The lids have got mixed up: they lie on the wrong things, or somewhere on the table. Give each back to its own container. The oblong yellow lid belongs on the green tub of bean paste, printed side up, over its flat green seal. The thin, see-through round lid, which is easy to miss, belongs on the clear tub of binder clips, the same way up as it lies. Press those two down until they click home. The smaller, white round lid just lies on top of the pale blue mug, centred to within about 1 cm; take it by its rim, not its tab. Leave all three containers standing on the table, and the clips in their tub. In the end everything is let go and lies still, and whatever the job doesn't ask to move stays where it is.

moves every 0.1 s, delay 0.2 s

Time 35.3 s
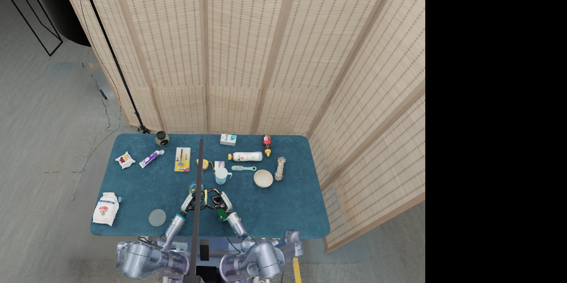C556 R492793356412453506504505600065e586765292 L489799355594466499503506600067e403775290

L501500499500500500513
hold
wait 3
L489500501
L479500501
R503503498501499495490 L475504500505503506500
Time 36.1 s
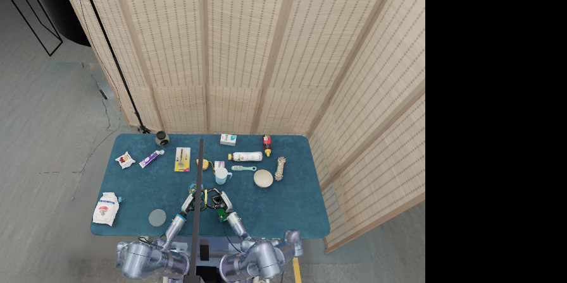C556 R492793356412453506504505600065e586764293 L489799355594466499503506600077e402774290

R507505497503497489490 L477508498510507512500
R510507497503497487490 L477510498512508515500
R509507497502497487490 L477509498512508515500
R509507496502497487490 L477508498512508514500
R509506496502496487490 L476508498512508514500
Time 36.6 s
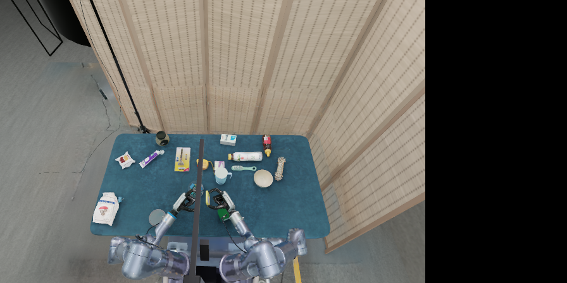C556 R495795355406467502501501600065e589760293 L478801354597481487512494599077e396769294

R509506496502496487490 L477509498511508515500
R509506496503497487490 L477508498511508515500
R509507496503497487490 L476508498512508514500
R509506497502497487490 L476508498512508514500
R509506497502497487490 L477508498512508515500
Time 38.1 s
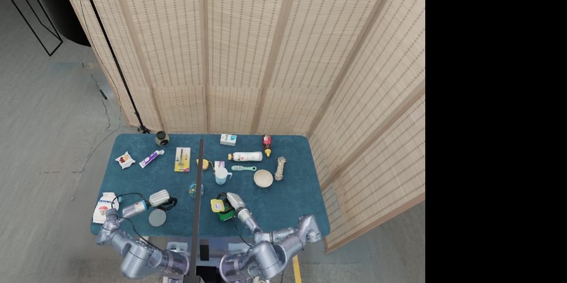C556 R508805350409539485481493598065e597741303 L445814351568564464566468567000e389754308

R508507497502498488490 L478510498511508514500
R508507497503497487490 L478510498511508514500
R508507497503497487490 L479510498511508514500
R508508497502497487490 L480511498510508514500
R507509497502497487490 L480512498510508514500
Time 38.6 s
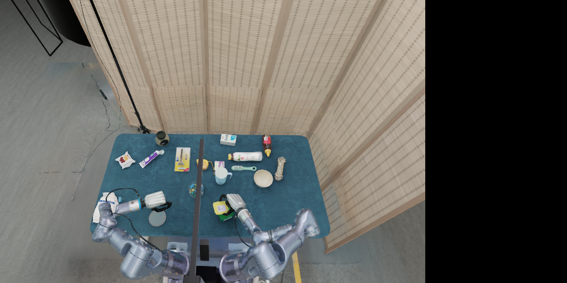C556 R513809349422560483474493596065e595739308 L434819349545585472582473550000e387748311

R506509497502497487490 L481513497510508514500
R506509497502497488490 L481514497510507514500
R503505498501499493490 L489508499506504508500
R502505498502499494490 L491507499505504507500
R503506498502498492490 L490509499507505508500
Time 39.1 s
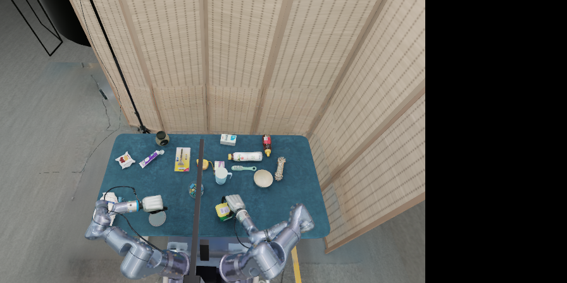C556 R516813348438576482468496595065e591739313 L425826348521597485593486534000e384741311

R503506498501498492490 L489510498506504508500
R501503499501499496490 L494505499503502505500
R501503498501499497490 L495505499502502504500e501494504
R502504499501499496490 L495505500503503504500e501495504
R502504499501499495490 L495506500503502505500
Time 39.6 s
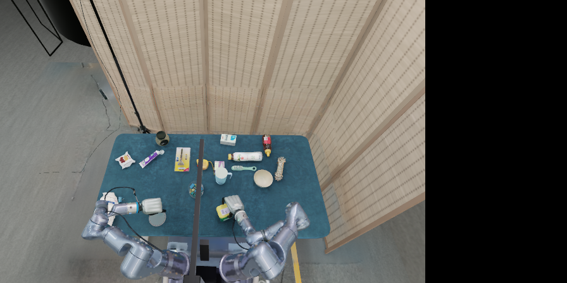C556 R517815347447583483465498594065e588741315 L422830348509599493596493527000e383738311

R501503499501499496490 L495505501504502505500
R501503499500499496490 L496505500503502504500
R502504499500499496490 L495505500503502504500
R501502499501500497490 L496504500503502503500
L497501500
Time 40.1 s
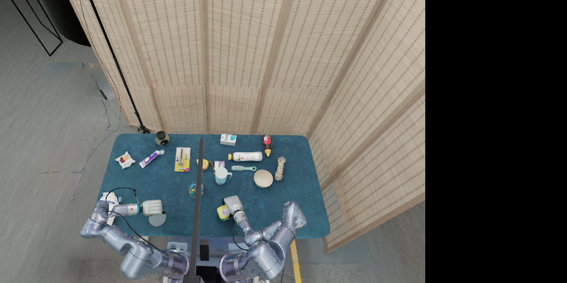C556 R518817347454587483464499593065e586743316 L420833348502600499597498523000e383736312

hold
hold
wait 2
R500504500
R499508501501501499490
R499507501
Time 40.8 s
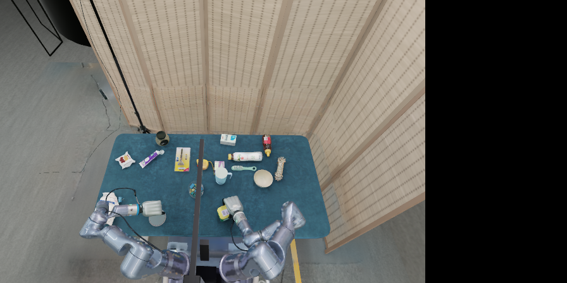C556 R519818347456588483464499593065e585744317 L419833347500600501598500521000e382736311

R500507500
R502508501
R501508499
R501506498499501499490
R502506497
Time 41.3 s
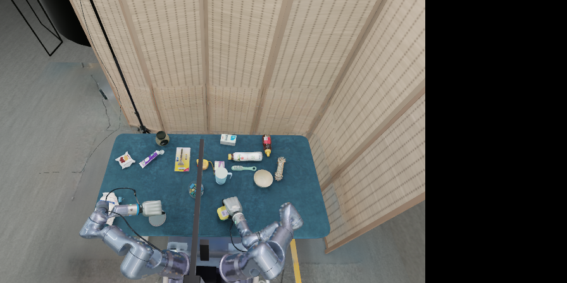C556 R518821347456589485464498593065e583747316 L419833348500600501598500521000e382736311

R503508496
R504509496497500499490
R505510495497500498490
R505512494497500498490
R504510494497500499490
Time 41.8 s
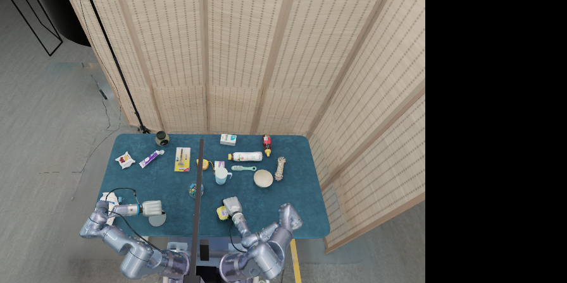C556 R518822347456589485465498594065e583748316 L419833348500600501598500521000e382736311

R504511494497500498490
R500500500500500500490
hold
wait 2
R500501499500500500528 L500505501
R500501499500500500528 L500509501
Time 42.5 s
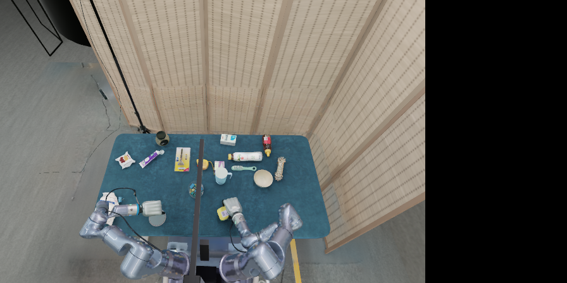C556 R518823347456589485465499594065e583748316 L419833348500600501598500521000e382736311

R501501499499500500517 L501511500
L501511499
L500512499
L500512499
R499492501 L500508499
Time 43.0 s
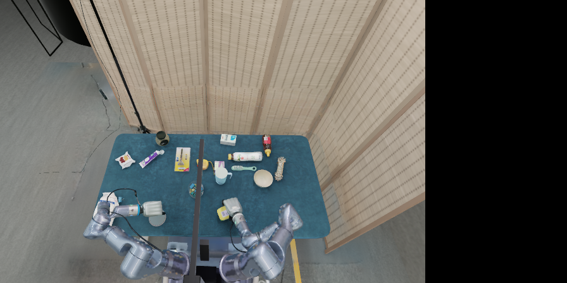C556 R519823346457589484464500593083e583747316 L419837348500600501598500522000e384741312

R499484501 L501503499
R509477504501496500500
R518475505501492500500
R527477507501490499500
R526481505500490499500
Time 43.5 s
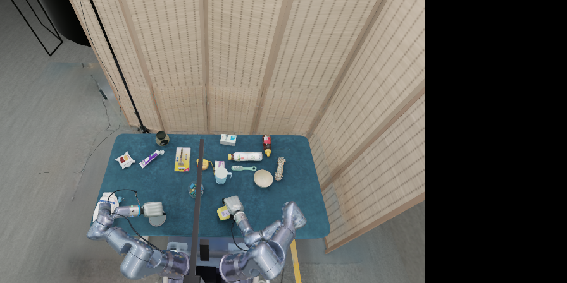C556 R520816347456588483461499592083e586741316 L419840348500600501598500522000e385744311

R525486504500491498500
R514493501500495498500
R514496502500496498500
R513496502499495500500
R516496504500496499500
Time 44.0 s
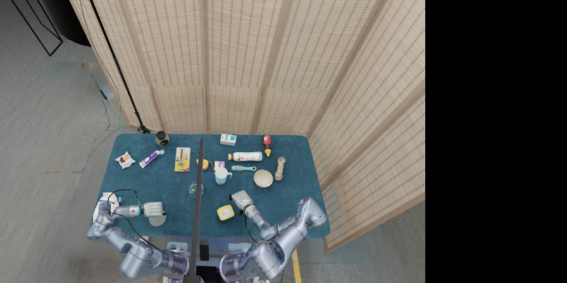C556 R530808349459588477449499586083e595719312 L419840348500600501598500521000e385744311

R513497502500496499500
R510498501500497499500
R509498501
R507498501500498499500
R508498502500498500500
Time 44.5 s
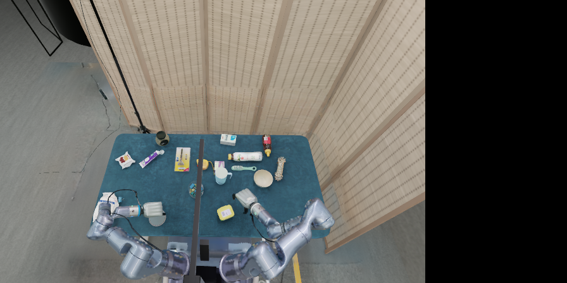C556 R535806350461588475444499583083e598711308 L419840348500600501598500521000e385744311

R508498502500497500500
R507499501
R504499501
hold
hold
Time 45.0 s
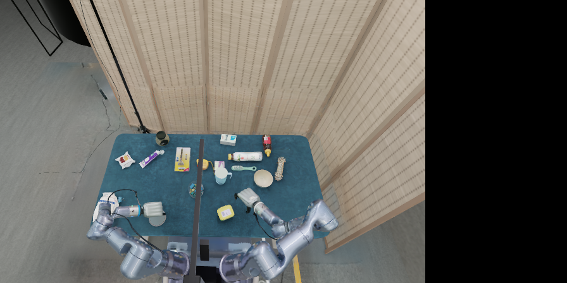C556 R538806351461588473441499581083e599708306 L419840348500600501598500521000e385744311

hold
hold
hold
L500502500
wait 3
L499506500
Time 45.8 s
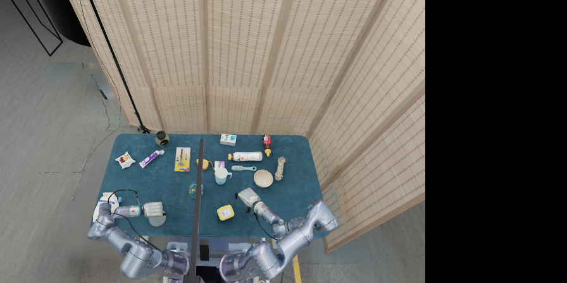C556 R539805351462588473441499581083e599707306 L419840348500600501598500521000e386745311

L499507500
L500506499
L499504499
L499502499
L499501498
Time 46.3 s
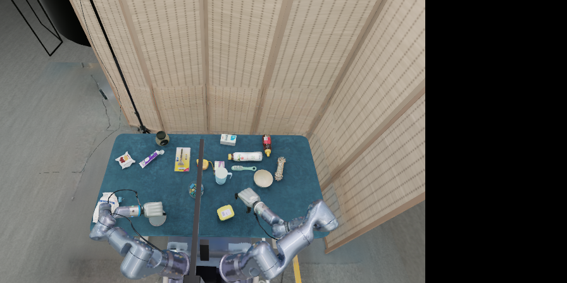C556 R539805351462588473441499581083e599707306 L419841348501600501598498521000e387747311

L498500489
L498500480
L498501474
L498502474
L498502474
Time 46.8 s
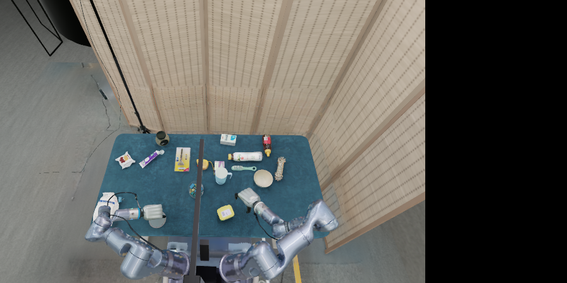C556 R539805351462588473441499581083e599707306 L419841344500600502598499521000e384743309

L498503474
L497502476
L497502478
L497504482
L498504489
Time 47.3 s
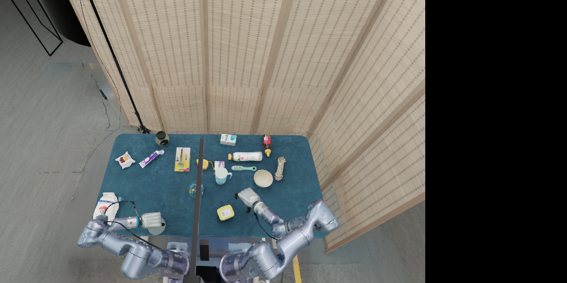C556 R539805351462588473441499581083e599707306 L419841333501600502598499522000e379740304

L497503490
L497502488
L497502487
L497502489
L497504489
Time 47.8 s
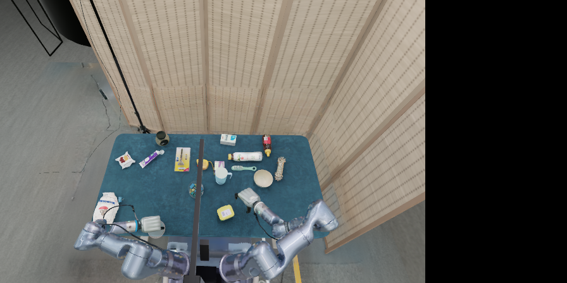C556 R539805351462588473441499581083e599707306 L419841328501600502598498522000e378739301

L497505489
L497504491
L498504493
L497503495
L497503495
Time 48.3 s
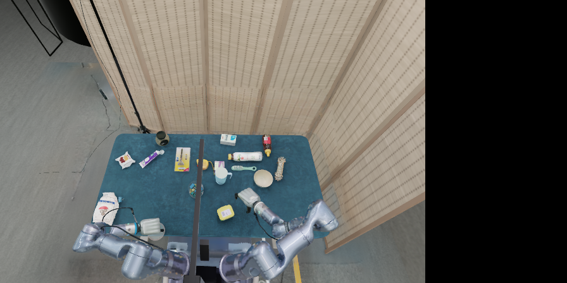C556 R539805351462588473441499581083e599707306 L418841326501600502598498522000e377739300

L497502495
L500500500500500500500
L500500500
hold
hold
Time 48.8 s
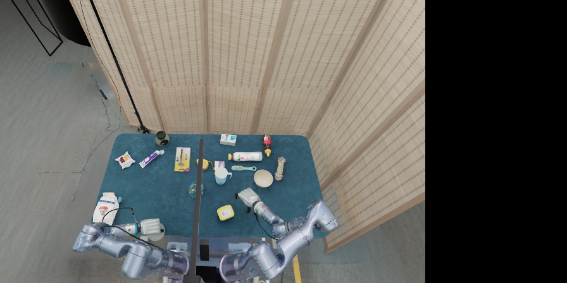C556 R539805351462588473441499581083e599707306 L418841325501600502598498522000e377738300

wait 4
L500501500
L500503500
L500502497
L499502494
L499502491
L499502490
L498493493
L498484495
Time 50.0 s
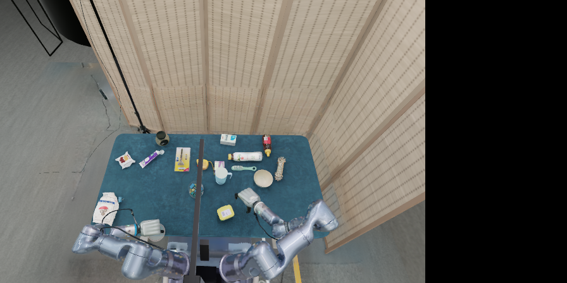C556 R539805351462588473441499581083e599707306 L419841324502600503597497522000e377738299

L500482495500504501540
L501485492500507500540
L501489489499509500540
L501490489499510501540
L502495491499511501540
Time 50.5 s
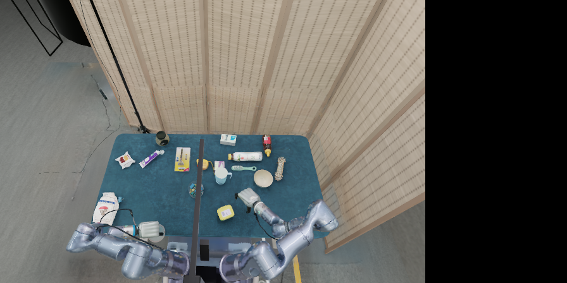C556 R539805351462588473441499581083e599707306 L418835320501600501599499515036e375732299

L501499493500512500536
L500501496500509500522e508502518
L500500498500504500511e506500513
hold
hold
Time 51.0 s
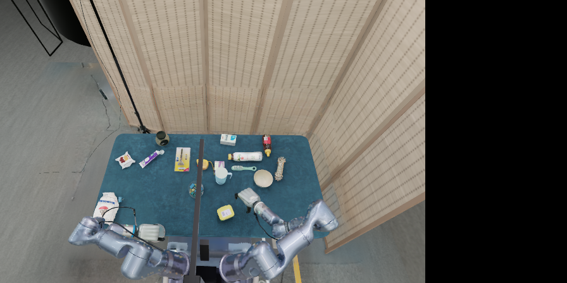C556 R539805351462588473441499581083e599707306 L419834316500600501600500499091e377730305

hold
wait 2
L501505502
L501510502
L501509502
L501507502
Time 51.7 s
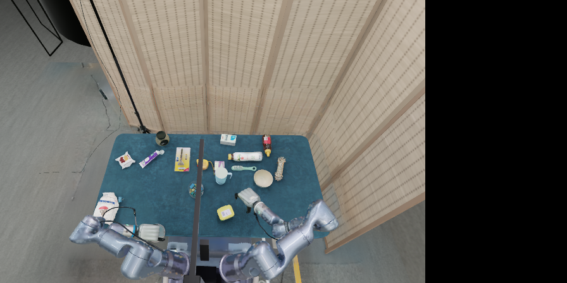C556 R539805351462588473441499581084e599707306 L419835316500600501600500498091e378731306

L501507502
L501507502
L501506502
L501505503e505506506
L501504505e505506507
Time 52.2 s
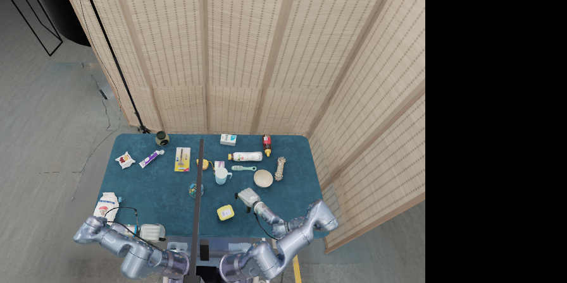C556 R539805351462588473441499581084e599707306 L419839317500600500600500498091e379735306

L500503504
L500502502500500500466
L500500500500500500466
L500500500500500500477
L500500500500500500477
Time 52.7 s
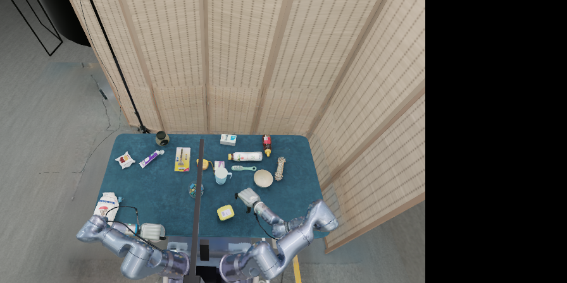C556 R539805351462588473441499581084e599707306 L419840318500600500600500498086e381737308

L500500500500500500478
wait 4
L500488500
L500476500
L510472512500498500490
L519474523500496500490
L524478528500496500490
L522483526500497500490
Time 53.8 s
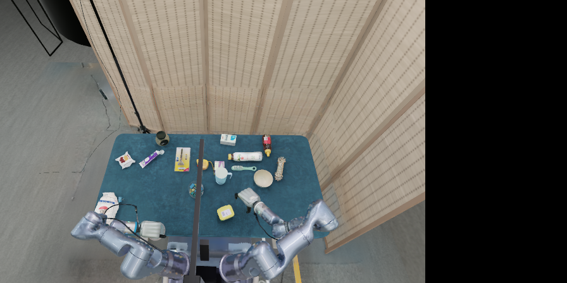C556 R539805351462588473441499581084e599707306 L422832321500600500600500500086e380728310

L522485526501497500490
L523487527501496500490
L524488527500496500490
L523489526500496500490
L523490527500496500490
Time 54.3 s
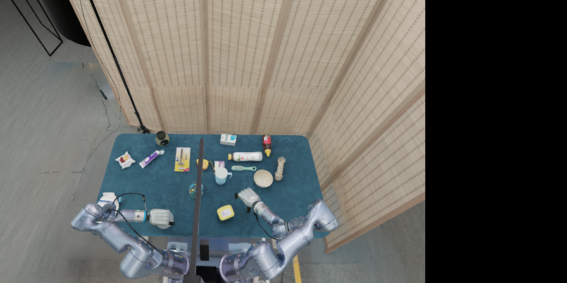C556 R539805351462588473441499581084e599707306 L434824334500600500600500507086e383719315

L524491527500496500490
L524491528501497500490
L524492527501497500490
L524493527500496500490
L525494526500496500490
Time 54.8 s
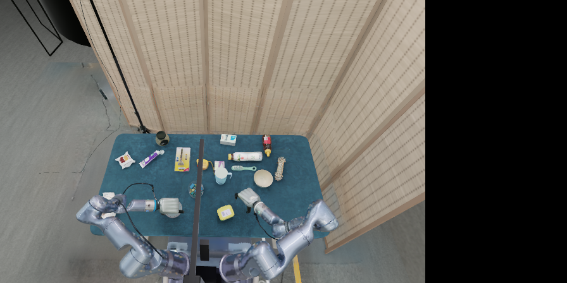C556 R539805351462588473441499581084e599707306 L445819348499600500599501514086e388716321

L525495527501497500490
L526496527500497500490
L525496528500496500490
L524498528501496500490
L524500528500497500490
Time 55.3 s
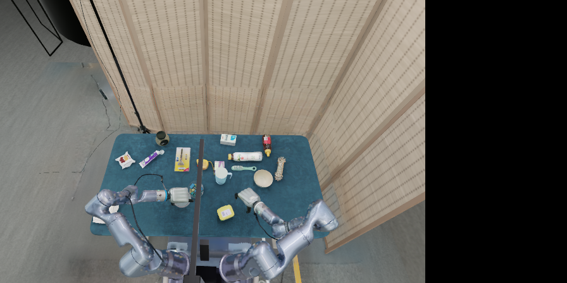C556 R539805351462588473441499581084e599707306 L458817361499600500598501521086e394716327

L523501526500497500490
L515500518
L511503512500498500490
L511505513
L512504512500498500490
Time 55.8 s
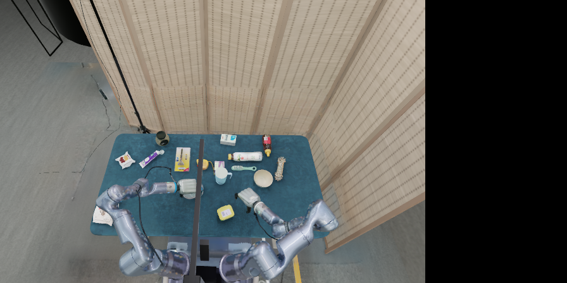C556 R539805351462588473441499581084e599707306 L468816372499600500597501526086e402718333

L509503510
L507503508
L506503507
L505503505500499500490
L505502505
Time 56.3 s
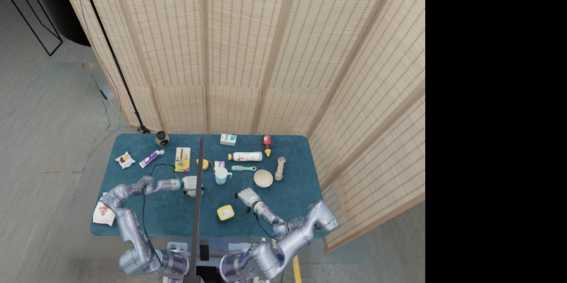C556 R539805351462588473441499581084e599707306 L473818377499600500596501528086e406721335

L505502506
L505502506500499499490
L503501503
hold
hold
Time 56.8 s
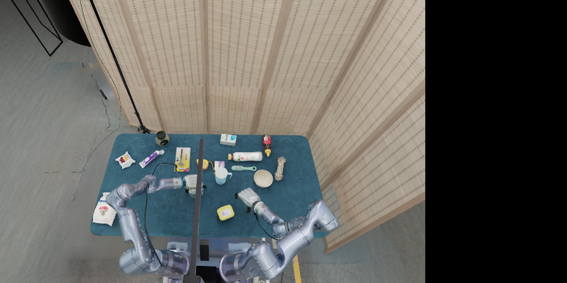C556 R539805351462588473441499581084e599707306 L475819380499600500596500529086e408723336

hold
L501504499
L501507499
L500508499
L499505500
L499505499
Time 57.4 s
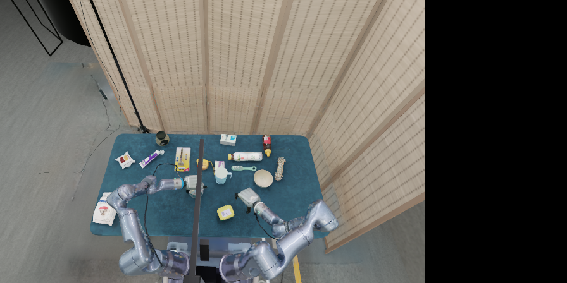C556 R539805351462588473441499581084e599707306 L475821380500600500595500530086e408724336

L499507499
L500507499
L500505500
L499502500
L499501499501500501515
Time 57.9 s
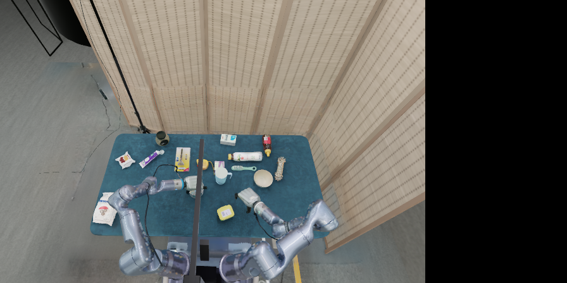C556 R539805351462588473441499581084e599707306 L475823380500600500595500530086e409726336

L499501499501500500515
L499500499500500500512
hold
hold
hold
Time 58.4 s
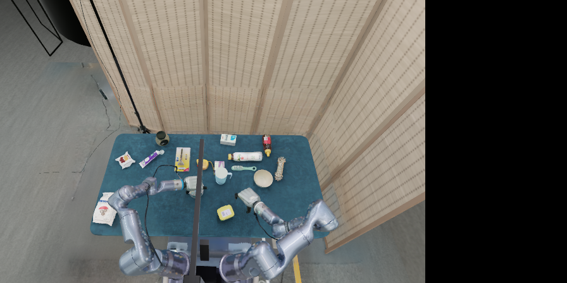C556 R539805351462588473441499581084e599707306 L475824380500600501595500530091e408727336

hold
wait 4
L501491497
L502482495
L501485502496500498460
L499493510493500497460
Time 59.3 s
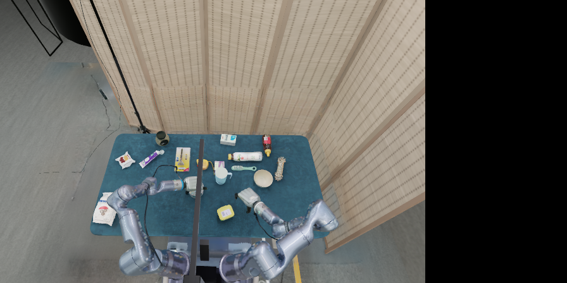C556 R539805351462588473441499581084e599707306 L475822379499600501596501529091e408725336

L495499514493501498460
L497499512494501498469
L498500508497501499480
L499503505498501500500
L500506502
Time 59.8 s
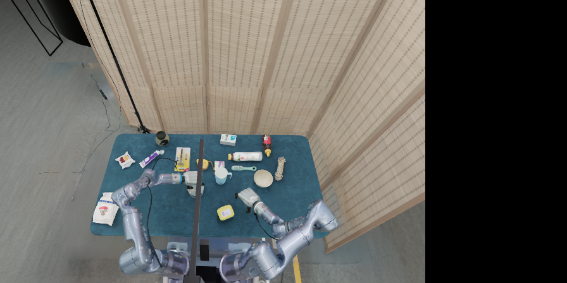C556 R539805351462588473441499581084e599707306 L474818383504599489595500530023e413725338

L500506502
L501506501
L500507500
L500507499
L500504499
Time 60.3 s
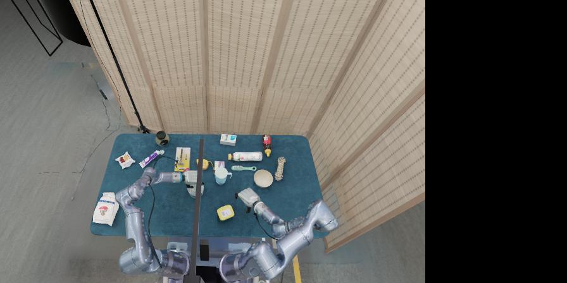C556 R539805351462588473441499581084e599707306 L474821384503599488596500529021e416728338

hold
hold
hold
L500503500
L499505500
L499505499
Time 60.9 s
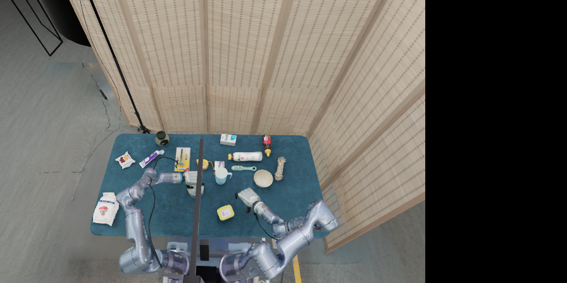C556 R539805351462588473441499581084e599707306 L474822384503599488596500529021e416730338

L499505499
L499505499
L498506498499500501500
L497507498
L497508497
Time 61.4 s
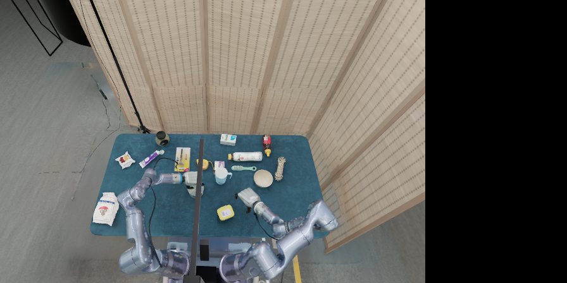C556 R539805351462588473441499581084e599707306 L474824384504599487596500530021e416732338

L496509497
L496510496
L496508497499500502500
L496510497499500503500
L495511496499501503500
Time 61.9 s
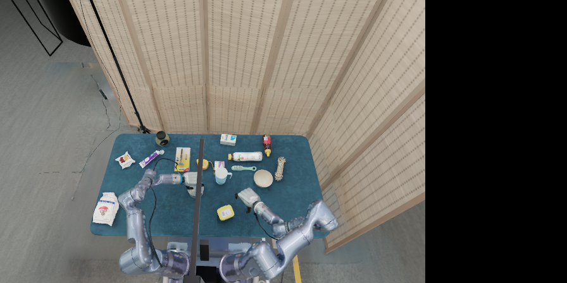C556 R539805351462588473441499581084e599707306 L474825384504599487595500530021e417734338

L495512496499501503500
L494514495499500504500
L493515495499500504500
L500500500500500500500
hold
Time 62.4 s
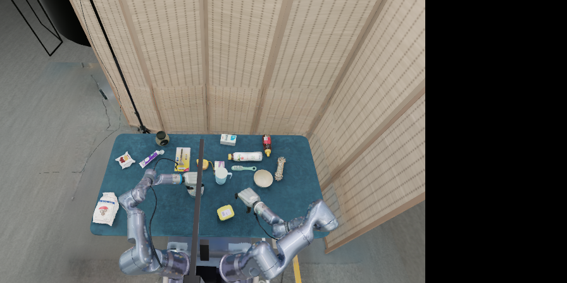C556 R539805351462588473441499581084e599707306 L474825384504599486596500529020e417735338

L499501499
L498502499
L497482499
L497462499
L489447501500500500540
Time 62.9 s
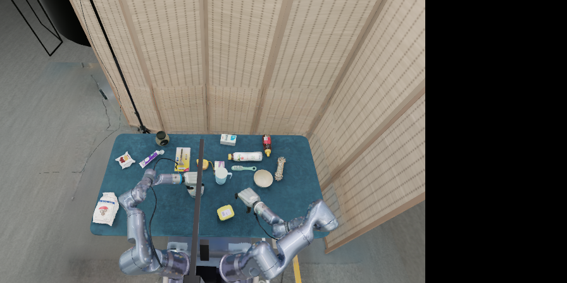C556 R539805351462588473441499581084e599707306 L474824384504599486596500529020e416733338

L481445500500500499540
L473446499501500500540
L472447498501500500540
L483468499500500500532
L495489500500500500515
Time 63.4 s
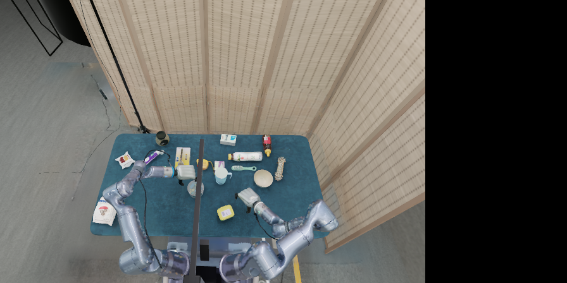C556 R539805351462588473441499581084e599707306 L465800383504599486596500530071e409712336

L501500498500500501505
hold
hold
hold
hold
